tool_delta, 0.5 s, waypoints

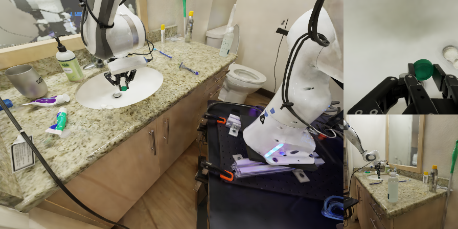R -216 389 555, -8 99 9, -82 -2 -57, 32. Camera 369, 3 71 70, 100 -4 0

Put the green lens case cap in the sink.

R464505574502503499469
